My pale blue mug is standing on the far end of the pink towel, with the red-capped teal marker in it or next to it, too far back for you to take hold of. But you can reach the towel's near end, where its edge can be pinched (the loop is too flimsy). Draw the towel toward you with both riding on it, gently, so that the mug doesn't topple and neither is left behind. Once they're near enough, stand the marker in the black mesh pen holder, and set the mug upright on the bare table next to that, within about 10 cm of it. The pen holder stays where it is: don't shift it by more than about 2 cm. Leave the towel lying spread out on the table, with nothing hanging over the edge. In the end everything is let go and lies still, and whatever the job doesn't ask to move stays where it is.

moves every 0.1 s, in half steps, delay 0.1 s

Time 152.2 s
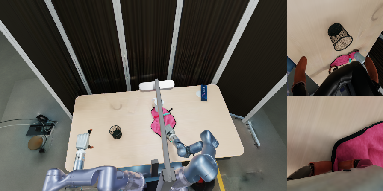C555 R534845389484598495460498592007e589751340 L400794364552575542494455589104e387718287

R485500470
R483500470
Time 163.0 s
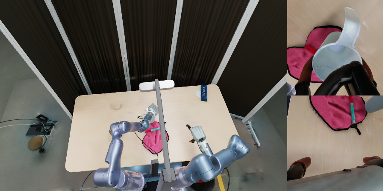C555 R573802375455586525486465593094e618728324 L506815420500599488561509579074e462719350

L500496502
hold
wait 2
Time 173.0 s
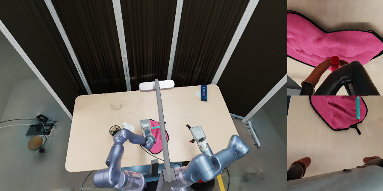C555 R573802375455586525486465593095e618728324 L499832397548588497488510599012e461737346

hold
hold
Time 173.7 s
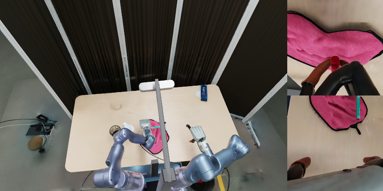C555 R573802375455586525486465593095e618728324 L498831398546589497488510599012e462735346

L436444514505510531493
L424430520507510535493
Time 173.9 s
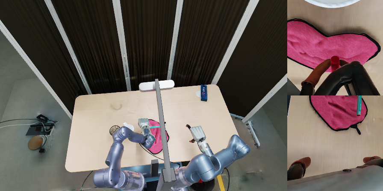C555 R573802375455586525486465593095e618728324 L493827398537593496491508599012e461732348

L422428520506510537493
L422428520506508537493
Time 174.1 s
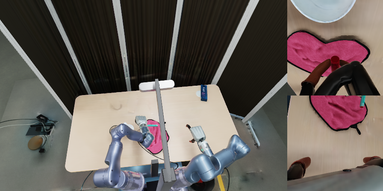C555 R573802375455586525486465593095e618728324 L485820400525597497494505600012e459726349

L422428520506508537493
L420430516506510537493
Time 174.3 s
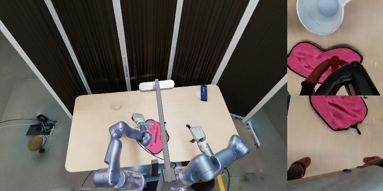C555 R573802375455586525486465593095e618728324 L477813402512599498497503600012e458721350

L420434512506510537493
L421442506506510537493
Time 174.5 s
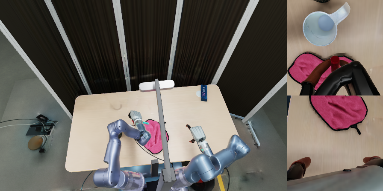C555 R573802375455586525486465593095e618728324 L469806403498600500501500600012e457716351

L423446502506510537493
L428454495504510537493
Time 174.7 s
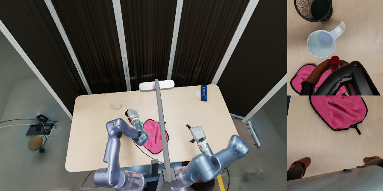C555 R573802375455586525486465593095e618728324 L461801403485599502504499600012e456713351

L433460491505510535493
L453474491504508524493
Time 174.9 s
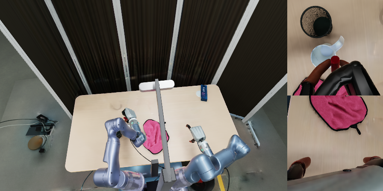C555 R573802375455586525486465593095e618728324 L454796403473596504508498600012e456711351

L451480487504508524493
L442478482505508531493
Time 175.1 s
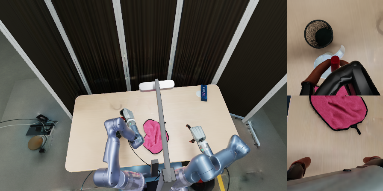C555 R573802375455586525486465593095e618728324 L449794402465594506511498599012e456711351

L453486483504506524493
L456488479502506524493e492520501
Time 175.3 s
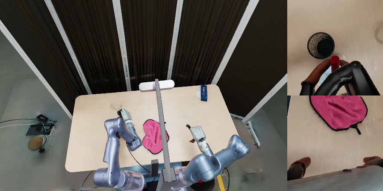C555 R573802375455586525486465593095e618728324 L444792400456589509514497599012e456712351

L444486474503510530493e490526501
L452492477502506522493
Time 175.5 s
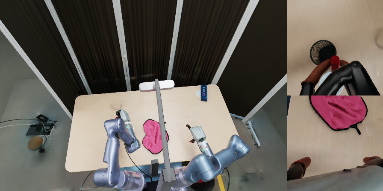C555 R573802375455586525486465593095e618728324 L439790399449585511517497599012e455713351

L456498479502506522493
L448498477505508529493
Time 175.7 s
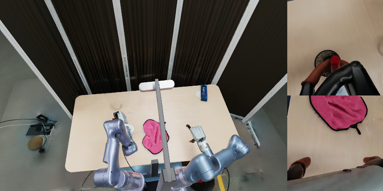C555 R573802375455586525486465593095e618728324 L434789396442580513519498598012e454716351

L454530475502506524493
L472558483500506516493
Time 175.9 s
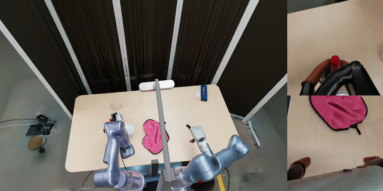C555 R573802375455586525486465593095e618728324 L429790394435574516521498598012e455721350

L489574493499504506493
L497578494
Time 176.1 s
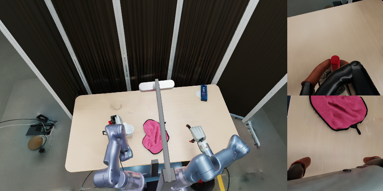C555 R573802375455586525486465593095e618728324 L426796393432571517523499597012e455728349

L502574496
L502574496
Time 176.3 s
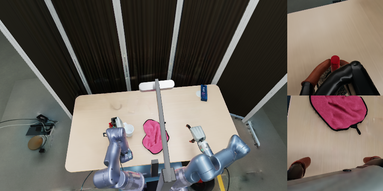C555 R573802375455586525486465593095e618728324 L426803393432571517523499597012e455735347

L502572496
L500556496
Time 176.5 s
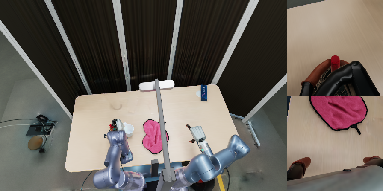C555 R573802375455586525486465593095e618728324 L426810393432571517523499597012e455741345

L500540496e486536480
L502518498e487520489
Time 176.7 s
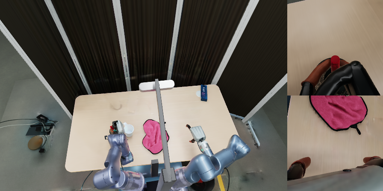C555 R573802375455586525486465593095e618728324 L426815393432571517524499597012e455745342

L500510496
L502502500500500500530
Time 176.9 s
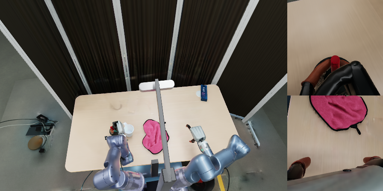C555 R573802375455586525486465593095e618728324 L426817393432571517524499597012e454747342

L500502498500500500530
L502502498500500500519
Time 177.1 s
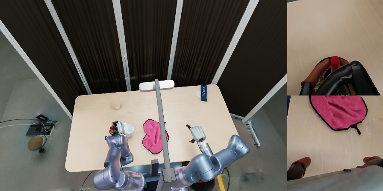C555 R573802375455586525486465593095e618728324 L426817393432571517523499597022e454747341

L502502498500500500505
hold
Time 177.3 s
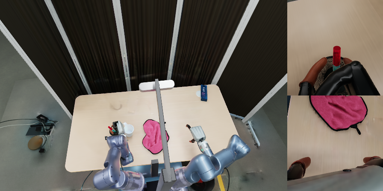C555 R573802375455586525486465593095e618728324 L426817393432571517523499597030e454747341

hold
hold
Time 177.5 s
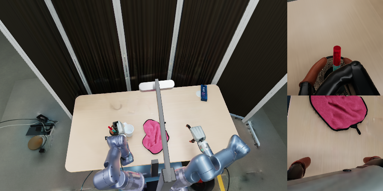C555 R573802375455586525486465593095e618728324 L426817393432571517523499597030e454747341

L498486500
L498474502
L494446501
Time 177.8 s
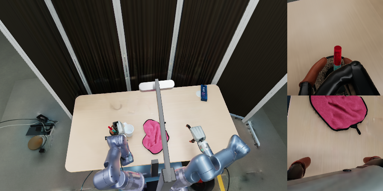C555 R573802375455586525486465593095e618728324 L427816392432571517524500597030e454746342

L492424501
L482414494503500490540e461428530
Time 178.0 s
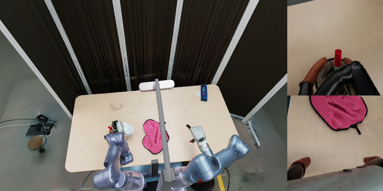C555 R573802375455586525486465593095e618728324 L426810392432571517524500597030e453741345

L477416486506500481540e447426525
L468426477507500475540
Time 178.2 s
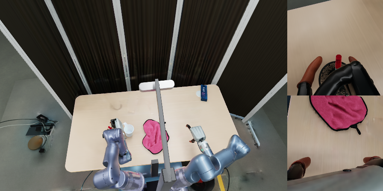C555 R573802375455586525486465593095e618728324 L425802391436574518524498597057e449734347

L467434471507500473531
L468454477504500480520
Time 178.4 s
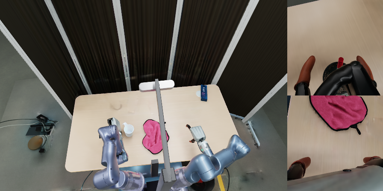C555 R573802375455586525486465593095e618728324 L423795388444580520524493597083e444728349

L477470486503500488508
L489486493503500494500
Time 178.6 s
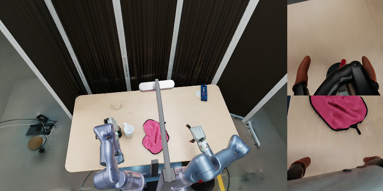C555 R573802375455586525486465593095e618728324 L420791386449583521524490597094e440724349

L494494497
hold
